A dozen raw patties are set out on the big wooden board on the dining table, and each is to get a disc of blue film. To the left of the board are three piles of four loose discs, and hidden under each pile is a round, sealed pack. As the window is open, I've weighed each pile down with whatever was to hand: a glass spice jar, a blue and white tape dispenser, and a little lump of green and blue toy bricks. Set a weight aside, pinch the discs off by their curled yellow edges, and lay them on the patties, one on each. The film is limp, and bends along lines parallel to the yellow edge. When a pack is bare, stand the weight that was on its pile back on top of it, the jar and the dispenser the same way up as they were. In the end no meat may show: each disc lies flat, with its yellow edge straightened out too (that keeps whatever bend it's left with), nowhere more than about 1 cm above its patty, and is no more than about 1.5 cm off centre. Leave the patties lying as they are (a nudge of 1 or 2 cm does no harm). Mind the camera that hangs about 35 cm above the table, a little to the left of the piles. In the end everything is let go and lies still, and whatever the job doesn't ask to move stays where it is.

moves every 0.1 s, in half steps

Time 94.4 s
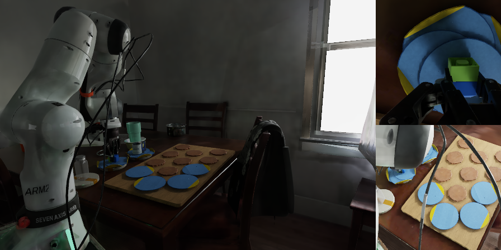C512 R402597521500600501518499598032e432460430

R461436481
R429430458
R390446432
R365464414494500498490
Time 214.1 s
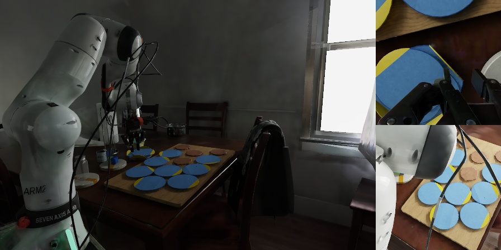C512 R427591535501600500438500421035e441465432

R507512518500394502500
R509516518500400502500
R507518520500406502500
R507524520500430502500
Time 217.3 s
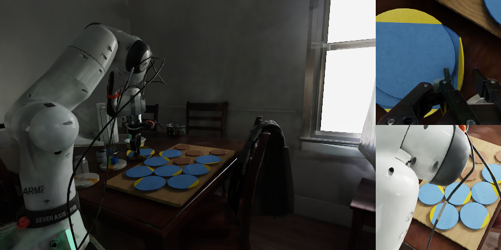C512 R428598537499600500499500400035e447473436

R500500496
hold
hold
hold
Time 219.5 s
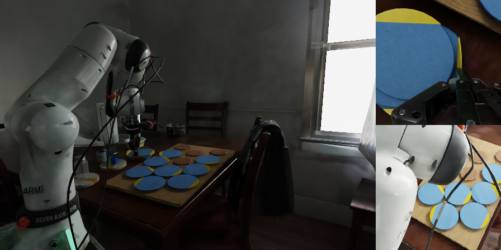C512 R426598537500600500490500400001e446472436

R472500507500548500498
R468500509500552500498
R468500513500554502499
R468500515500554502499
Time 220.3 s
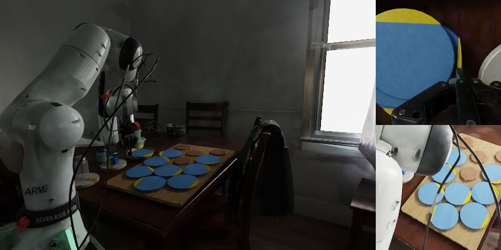C512 R418598539501600500444501417001e439471439

R477500533500554502499
R477502533500554502499
R479504533498554502499
R479506533498556504499
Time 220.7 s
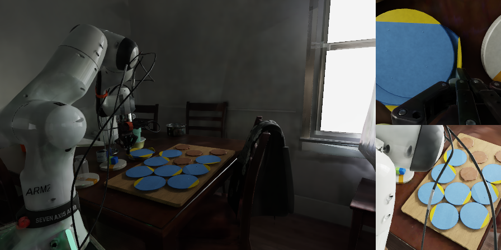C512 R415597543501600501424502435001e435472441

R481510535498556504499
R483512535496556504499
R483516535496554504499
R483518535494554504499
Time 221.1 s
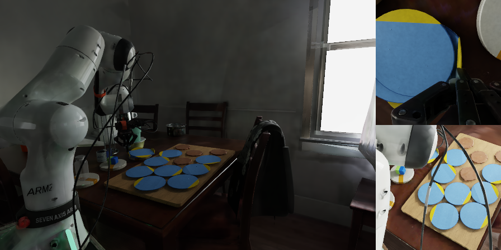C512 R413595547501600503410503457001e432473442

R485520534494554504499
R487522534494556504499
R489522534492554504499
R489522534492554504499
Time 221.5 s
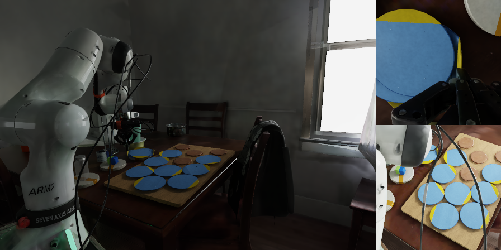C512 R411595551502600503402502481001e429475444

R491524530492548504499
R493524526492542504499
R495526518492528504499
R494524510492518504499
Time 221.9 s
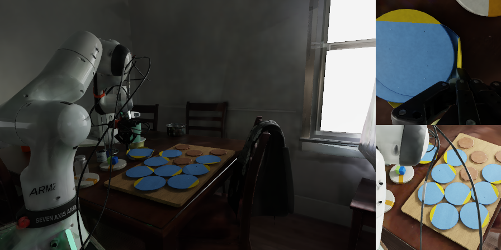C512 R411595555502600504400502499001e428477446

R496524504492510504499
R496524502492506504499
R496524500492506504499
R494524500492504504499
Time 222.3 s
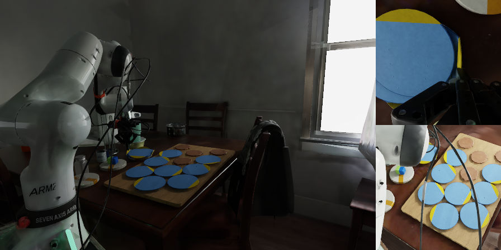C512 R411596555501600503400501501001e428478447

R496522502494504502499
R496516502
R498508502
hold
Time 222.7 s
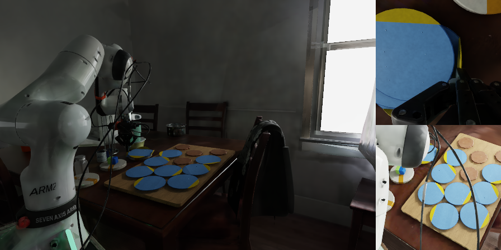C512 R411598555500600500400500503001e428480448

hold
hold
hold
hold
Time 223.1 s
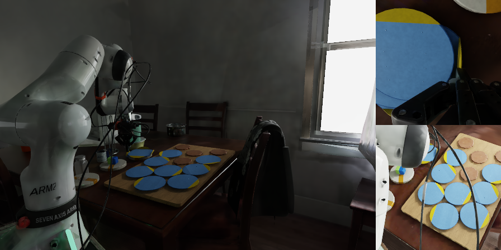C512 R410598555500600500400500503001e427481448

R500500498500500500534
R500500498500500500534
R500500498500500500530
R500498500500500500521
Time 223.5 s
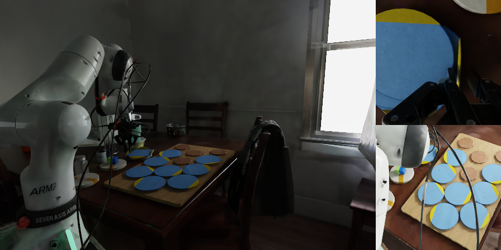C512 R410599555500600500400500503029e427481448

R500498500500500500511
hold
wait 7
R504474496504492500500
R506450494506484500500
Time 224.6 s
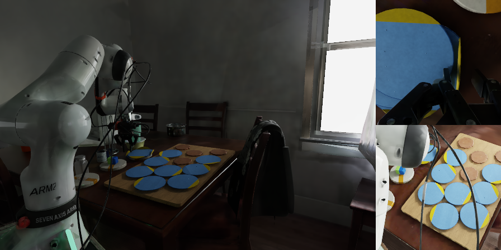C512 R410598556500600500400500502036e428480448

R517440481516460497500
R525438467526436495500
R534456449534418489506
R542474437537408483506
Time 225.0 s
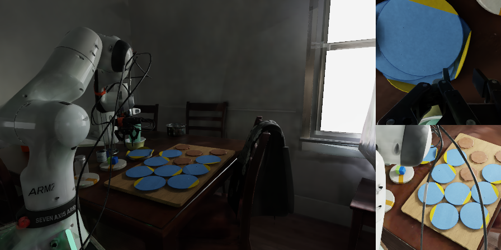C512 R414590556500599513403504476039e430473443

R542486427537404477506
R536490423537402473500
R530488425537402469500
R526486425537402465500
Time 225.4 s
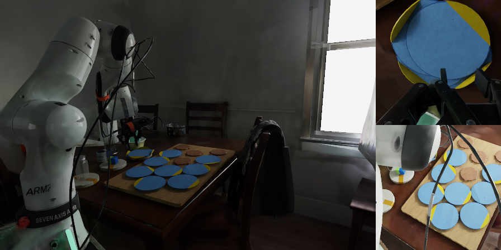C512 R421590550503595532425523438044e434465435

R524484427537404459500
R524484429537406455500
R512486442531424461500
R498486448521440469500
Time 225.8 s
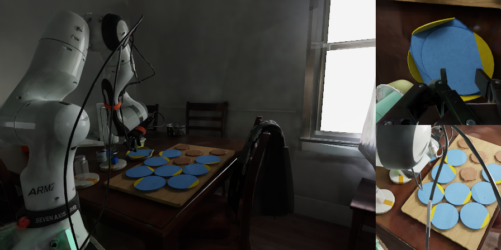C512 R428590543506586550463549421044e430461432

R485488458513460482500
R473506455504466486500
R477510465506468486500e556502488
R491502480514470488500e589504479
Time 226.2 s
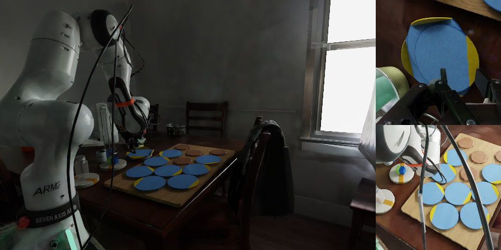C512 R426590537507584554482554418044e426461432

R504520490516474489500e606518487
R510540498516478491500e604532497
R502552502510484498500
R488564500504490502500
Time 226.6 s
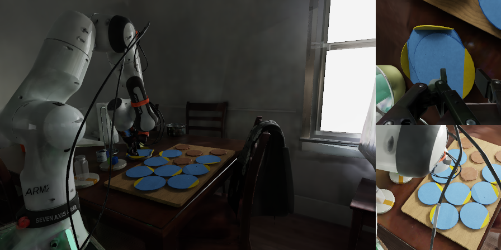C512 R430594537508580560492560421044e437463431

R476550499500492504500
R472530499500492506500
R476512499500492506500
R482502497502492504500
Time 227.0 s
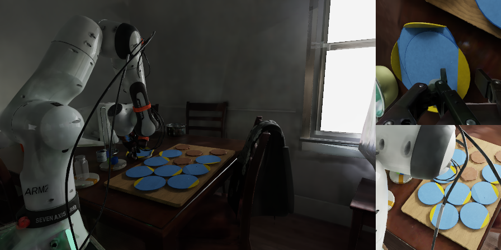C512 R429599537507580560493560421044e440466433

R486500494500492504500
R484502493500494504500
R486506490498494504500
R488506490
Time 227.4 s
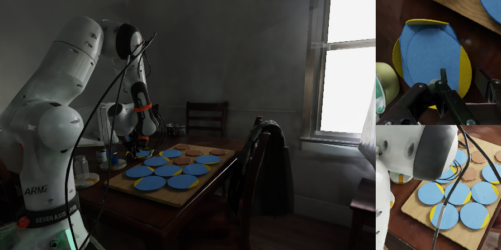C512 R428599538506579561494561421044e441466433

R492506492
R494502492
R496500496
hold
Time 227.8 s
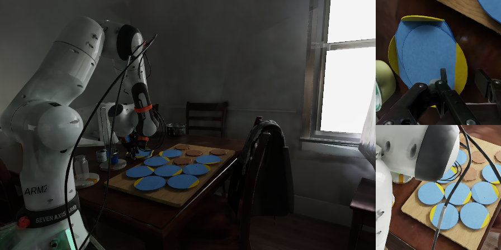C512 R427599537504580560494560420044e442467433

hold
hold
R502496502
R502496502
R502496502
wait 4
R502504500
R502510502
R502512508
R502514512
R503514518
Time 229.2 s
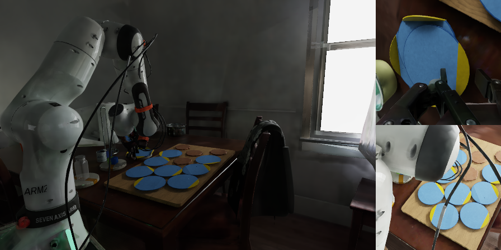C512 R427599537504580560494560421044e442467434

R501514520
R499514522
R497514524
R497512518
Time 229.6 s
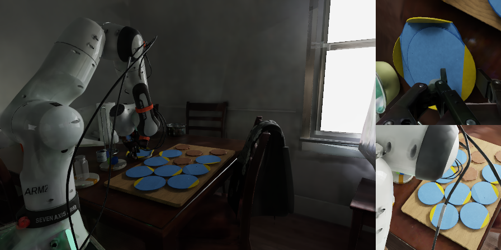C512 R428599540504579561494561421044e441468435

R496512514
R496508508
R496502504
R496498500498500500490
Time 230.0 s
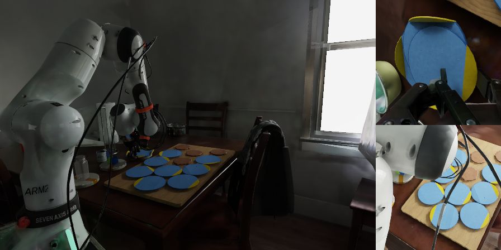C512 R428599541503579561494561421042e441468435

R498492498498500498490
R498488496498500498484
R500484494500500498491
R500484494500500498494
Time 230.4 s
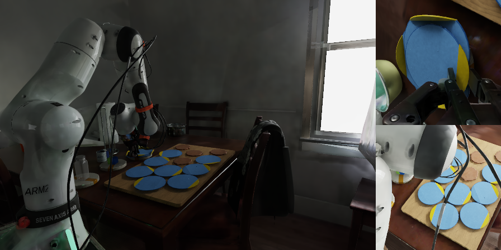C512 R427598541503579561494561421024e441468435

R500488492
R500494492
R500496490
R500498490
R500498490
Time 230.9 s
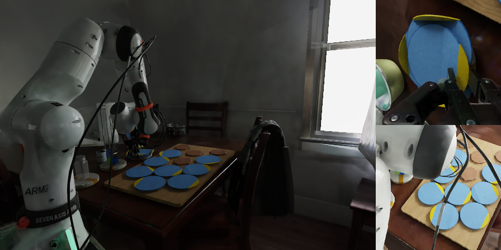C512 R427597541503579561494561421024e441467435

R500498490
R502498492
R502498496
R504498498
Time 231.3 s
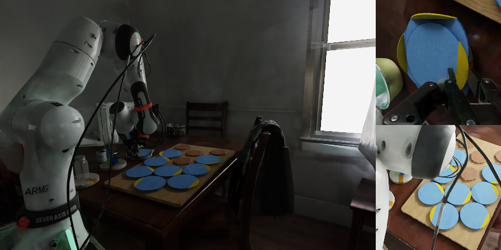C512 R427597540503580560494560421024e440467434

R504500500
R504502502
R504502502
R502502502
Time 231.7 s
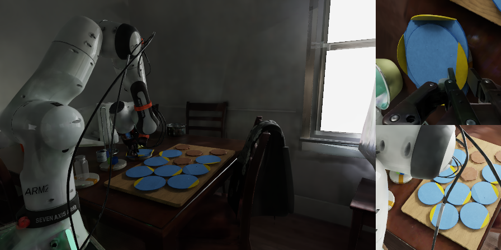C512 R427596539503580560494560420024e440466434

hold
hold
hold
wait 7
R496496500496502500500
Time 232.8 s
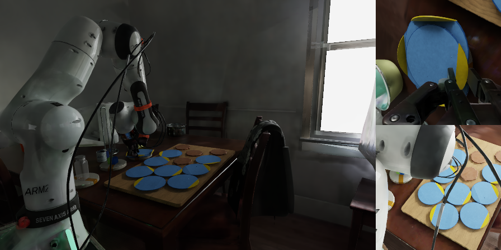C512 R428597540504580560494560421024e439466434

R494490500494502500500
R492486500486502500508
R488486496482498503508
R492480502486498502506
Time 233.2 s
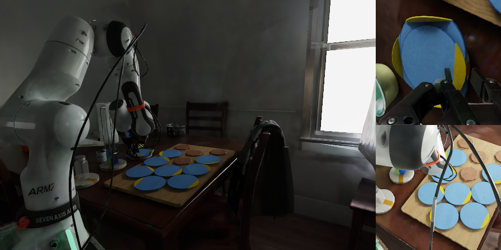C512 R427597539506584554492554417033e431466436

R492482508486496502500
R494492504484496503500
R496502502482496503506e336570559
R496508508482496503506e364582560
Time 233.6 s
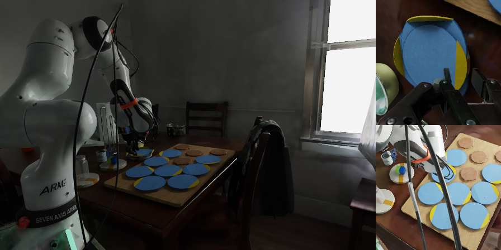C512 R427594539504586550490551414037e414467439

R495512516484494499500e404576553
R495522516488494496500
R498528508490494498500
R506528500490496500500
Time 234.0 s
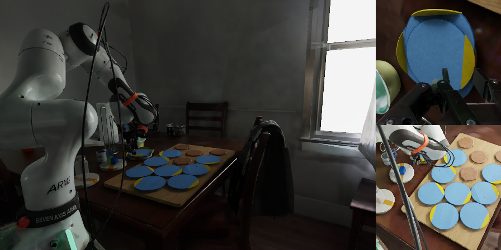C512 R425594541504588548491548413039e404472443

R508520494492496500500
R508514494492496500500
R502510498494496500500
R500508502
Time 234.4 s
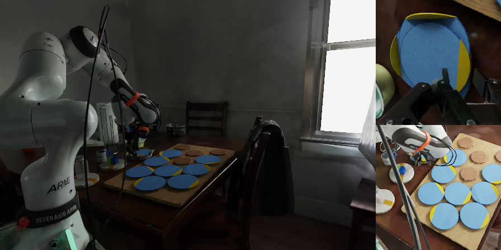C512 R426595540504589545492545411039e404474445

R498506504
hold
hold
hold
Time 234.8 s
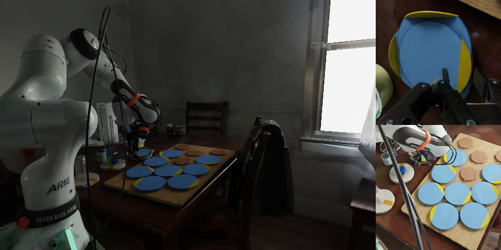C512 R426596541504589545493545411039e403476446

R502496498
R500496498
R500496498
R498496498
R498496498
R498496498
R498496498
R498496498
R498496498
R498496498
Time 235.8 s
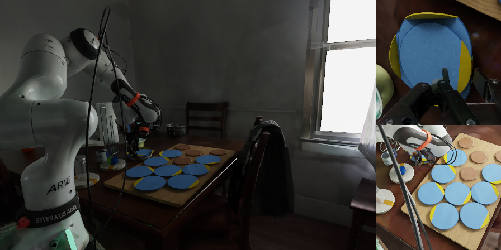C512 R426596541504589545493545411039e404476446

hold
hold
R498502496
R500502496
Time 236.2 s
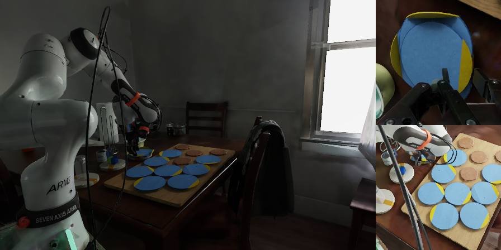C512 R426596541503589545493545411039e404476446

R500508496
R502512498
R502512500
R504514502
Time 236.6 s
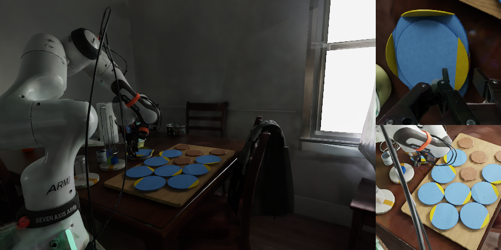C512 R426597540502590544492544411039e404476446

R506518506e522498503
R506516506e524498501
R508516508
R508514512
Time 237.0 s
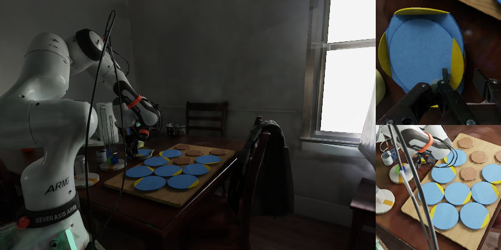C512 R425599539502590544493544410039e407476446

R508510514
R506512512
R508512512
R508512512
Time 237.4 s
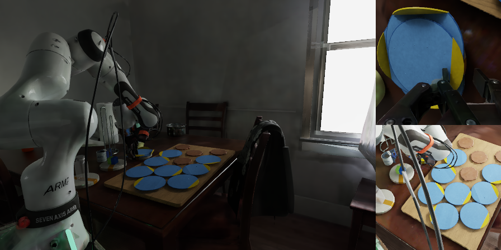C512 R425600539502590544492544410039e408476446

R510510510
R510508510
R510506510
R510506510
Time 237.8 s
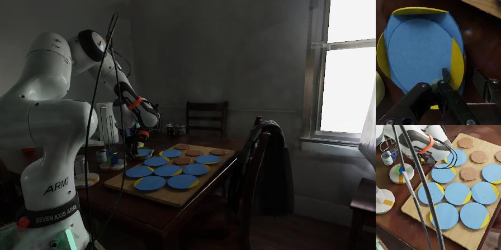C512 R425601540502590544492544411039e408476446

R510506510
R508506508
R504506506
R502506504
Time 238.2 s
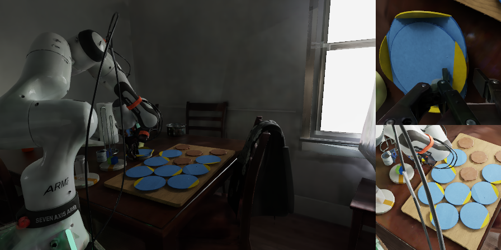C512 R426601540503589545492545411039e408476446

R502506502
R500506502
R500504502
R500504502
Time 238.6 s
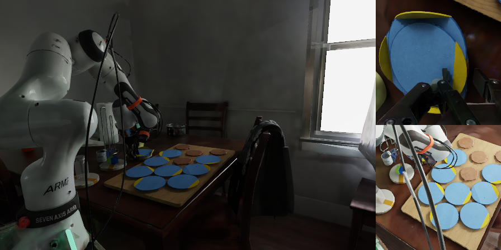C512 R426601540504589545493545411039e408476446

hold
hold
hold
hold
hold
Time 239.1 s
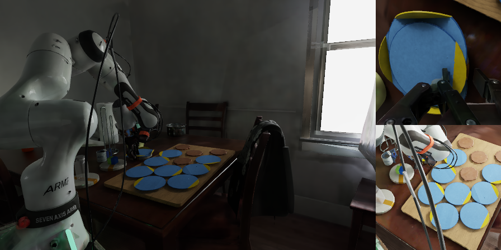C512 R426601541504589545493545411039e408476447

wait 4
R500502496
R500504492
R500504488
R497504484
R497504480
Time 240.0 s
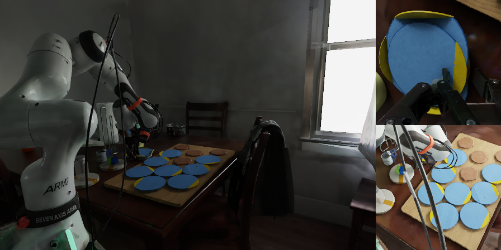C512 R426601541503589545493545411039e409476447

R497502476
R497502476
R497502476
R497502476
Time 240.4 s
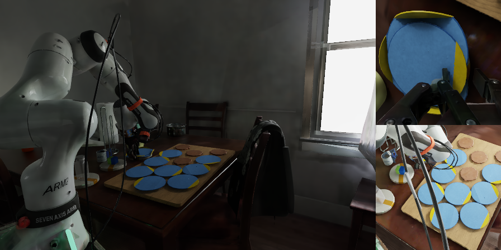C512 R426602541503589545493545411039e410476447

R497502476
R497502476
R497502478
R499502484
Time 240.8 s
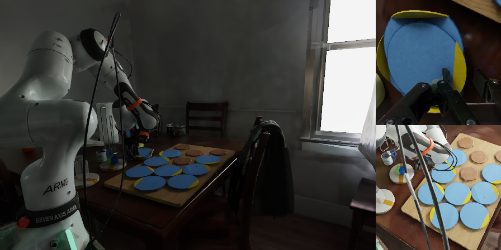C512 R426602539503589545493545411039e410475446

R500502486
R500502490
R500502494
hold
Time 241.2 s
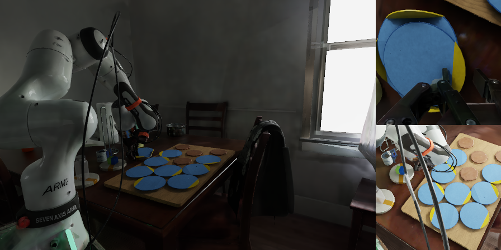C512 R426602538503589545493545411039e410474445

hold
hold
hold
R500500502500500500495
R500498502500500500495
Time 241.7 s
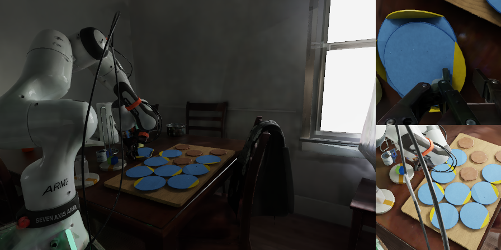C512 R426602538503589545493545411036e410474445

R500498500500500500492
R500498498
R500496498500500500491
hold
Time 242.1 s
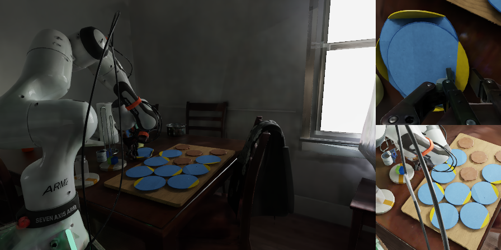C512 R426601538503589545492545411027e410473445

R500496498500500500493
hold
R500496498500500500493
hold
